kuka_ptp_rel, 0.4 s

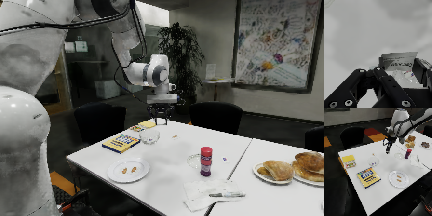R joints -6 28 13 -109 -6 142 -23, 644 80 163, 7 5 -100, -53 85 1, 49. Camera -108 -440 509, 79 54 -28, 56 -83 -3

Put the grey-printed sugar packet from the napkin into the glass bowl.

PTP_REL {A1 4.36, A2 4.19, A3 -0.32, A4 7.19, A5 -1.40, A6 -3.96, A7 3.91}
GRIP(38.1)
